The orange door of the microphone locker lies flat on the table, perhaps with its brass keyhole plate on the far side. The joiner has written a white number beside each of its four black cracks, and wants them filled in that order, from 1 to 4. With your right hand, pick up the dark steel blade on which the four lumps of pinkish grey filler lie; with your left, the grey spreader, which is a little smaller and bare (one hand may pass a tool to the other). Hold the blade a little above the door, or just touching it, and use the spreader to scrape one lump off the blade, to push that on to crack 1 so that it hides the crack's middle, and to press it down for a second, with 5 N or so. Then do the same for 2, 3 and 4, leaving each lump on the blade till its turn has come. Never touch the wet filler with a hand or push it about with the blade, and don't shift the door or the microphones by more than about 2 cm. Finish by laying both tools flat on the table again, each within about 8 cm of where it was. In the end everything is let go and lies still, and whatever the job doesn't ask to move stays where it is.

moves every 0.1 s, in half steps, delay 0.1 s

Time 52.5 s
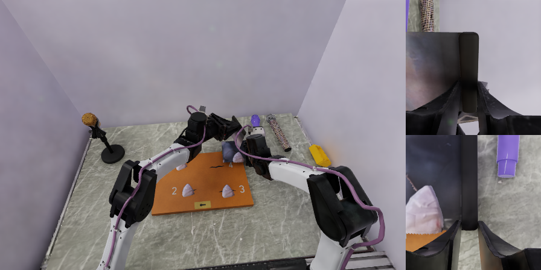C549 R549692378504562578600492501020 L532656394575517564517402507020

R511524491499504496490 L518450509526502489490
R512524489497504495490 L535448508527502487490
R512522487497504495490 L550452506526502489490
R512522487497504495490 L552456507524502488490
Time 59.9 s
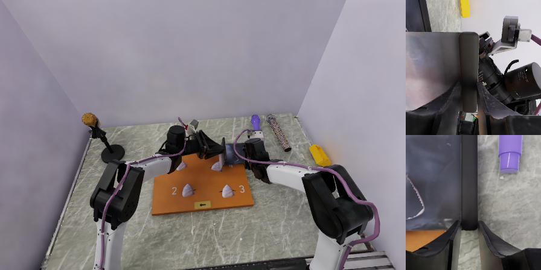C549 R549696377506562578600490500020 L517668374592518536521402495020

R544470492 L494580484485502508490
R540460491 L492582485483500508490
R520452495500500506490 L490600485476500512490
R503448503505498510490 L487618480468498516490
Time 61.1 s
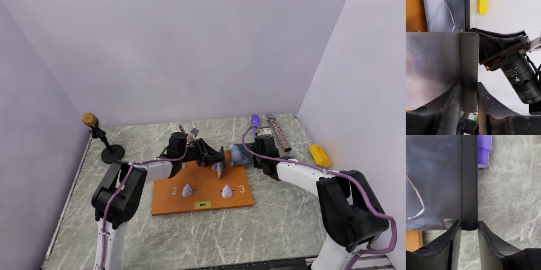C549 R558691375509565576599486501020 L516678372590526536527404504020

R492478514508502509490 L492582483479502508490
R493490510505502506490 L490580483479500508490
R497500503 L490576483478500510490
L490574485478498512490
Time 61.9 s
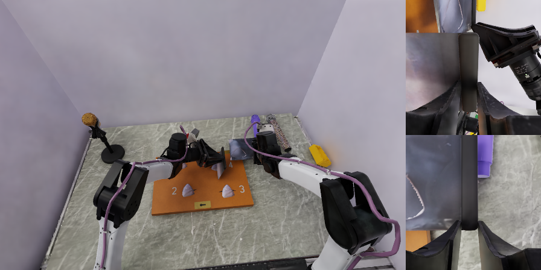C549 R557687377506562578600491499020 L516678371591524534525403501020

R501504498 L488576484476498512490
R501506498 L488576484476498512490
R501506498 L490576485475498514490
R501506498 L490576485475498514490
R501506498 L490576485476498512490
R501506498 L487574486478496512490
R501506498 L487574486478496512490
R501506498 L487574486476496512490
R501506498 L487576486475496514490
R501506498 L487576486475496514490
R501506498 L488576484475496514490
R501506498 L487574486476496512490
R501506498 L487574486476496512490
R502506499 L487574486476496512490
R502506499 L487576486475496514490
R502506499 L487576486475496514490
R501506498 L487576486475496514490
R501506498 L487574486476496512490
R501506498 L487574486476496512490
R510500486498510499490 L492548491485498508490
R520496473496520499490 L497526497493500502490
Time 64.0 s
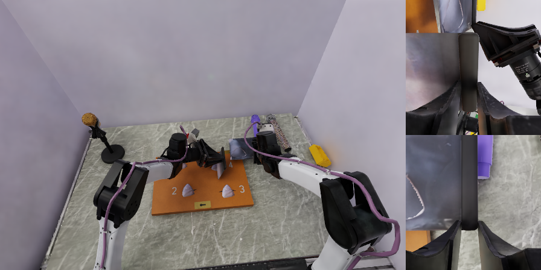C549 R557687377507562578600491499020 L516678371591524534525403501020

R537488436498542499490 L500496500503502497490
R551484398498564499490 L503468505510502493490
R557480346502584501490 L505454506513502491490
R563472318508598500490 L505440506515502492490
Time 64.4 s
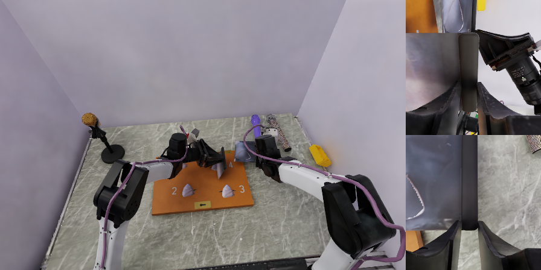C549 R560688372518563576598489486020 L516678371591524534525403501020

R568476301513606500490 L502432507513502491490
R577486293511608497490 L503426505510502493490
R579498300508606494490 L501404502510502495490
R580504305507600492490 L502382501510504495490
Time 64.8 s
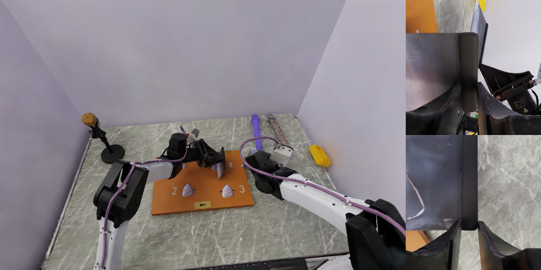C549 R563683346548561563582495443020 L516678371591524534525403501020

R569518335503584488490 L498370487516510501490
R556526364504568487490 L495360476526518505490
R545540409503544484490 L486380440541534518490
R538548447501524484490 L476408412550550529490
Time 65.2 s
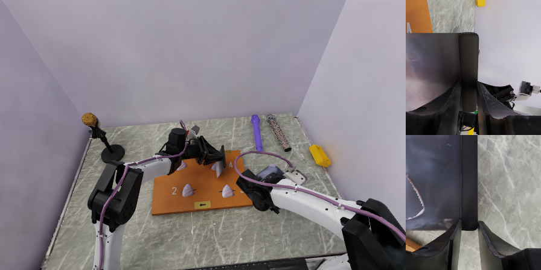C549 R566689327564563544557499418020 L516672369591528531530404500020

R540550462497512482490 L464448381555562539490
R535548473495506482490 L458476365559570546490
R530536477495502482490 L457494356558572550490
R530526477493502481490 L457500354560574553490
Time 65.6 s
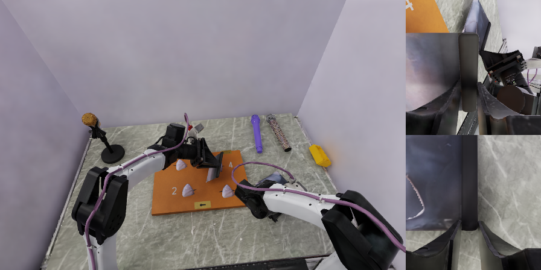C549 R567697324568562540551500414020 L511670354589543515545415472020

R530518477493500481490 L456502358560574553490
R530516475491500481490 L453504368562570553490
R534510470489500480490 L450510371559568555490
R532504468489500482490 L446518372557564556490
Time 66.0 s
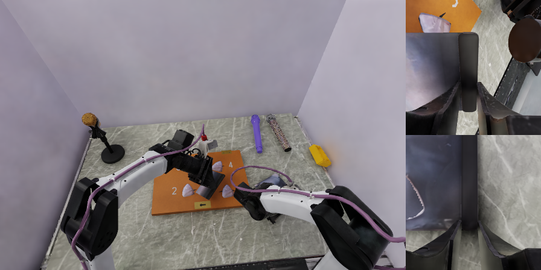C549 R567702324568562539550500413020 L507674333577563498548440436020

R532498468489500482515 L445526374554562557490
R534496468489500482515 L446530378555558556490
R534494470489500480514 L455530383552556551490
R536490469490498478500 L462530389551552546490
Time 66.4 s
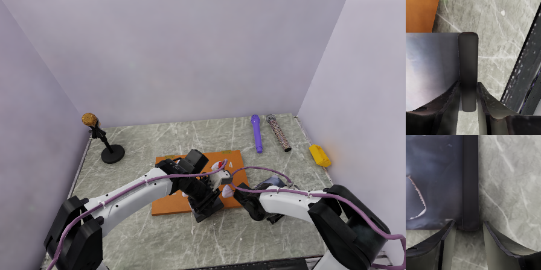C549 R567703325568562540550501413033 L502681311555583493534470411020

R539488468488498478500 L476532412542542533490
R539488466486498475500 L486538433534532520490
R540476462484498477500 L496542470523516507490
R541466458480498475500 L509542496516506496490
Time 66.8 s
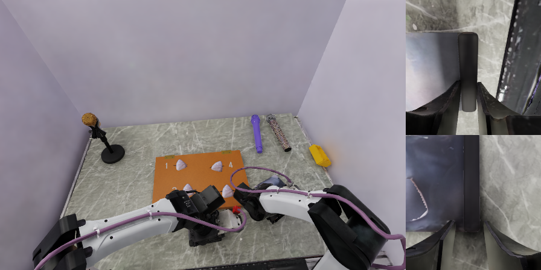C549 R567702325568561541550501413034 L498690292536593495512490401020

R544440455480500475500 L517536513512500489490
R544414457480500475500 L521536514510498488490
R557398460485510481500 L517532513507498492490
R573394463489520482500 L516528511504498493490
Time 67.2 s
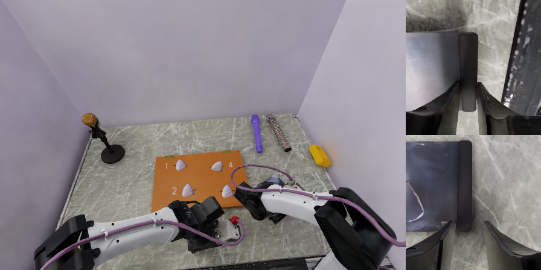C549 R569697324570560539550499413034 L497698291535594497510493401020

R602422457486534483500 L514518510504498493490
R622446454486544483500 L514516508504498493490
R610472453482538482500 L509510505503498497490
R584486454482526484500 L505506506
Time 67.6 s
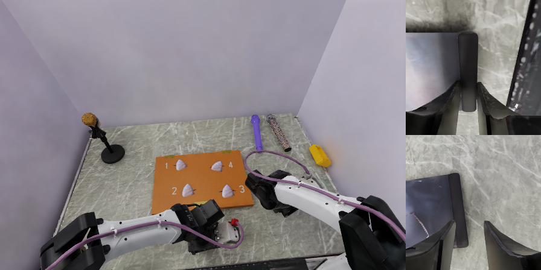C549 R578688324575560529535501406034 L497702292535594498511494401020

R552488459484512485500 L505500506501498498515
R536488461484506485500 L507496504501498496515
R530488461483502487500 L509492505502498494514
R530488461483502487500 L511490505502498494500
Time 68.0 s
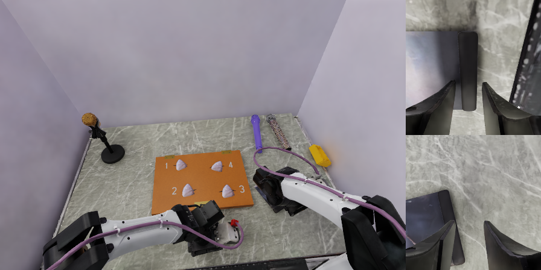C549 R583688323577560523528501404034 L497703292534594498511494401033

R530488461483502487500 L511490505502498494500
R528488460483502487500 L509488505
R528488460483502487500 L506478502501498496500
R523490463483500487500 L500466500499498498500
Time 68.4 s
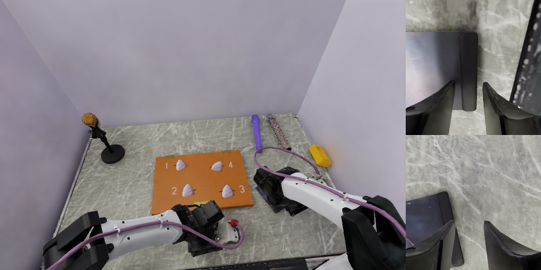C549 R584687323577559522527500404034 L497703292534594498511494401033

R520492468484500489500 L498440499498498499500
R513494477488500492500 L498414499
R509496484491500495500 L505382512504492493500
R505498491 L505362524508486486500
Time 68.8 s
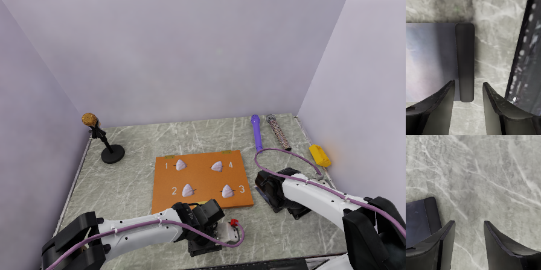C549 R586686320580557519527494404034 L495701291531595496511492401033

L494350550512470479500
L483344574514454473500
L466340603518438466500
L462336616522428461500
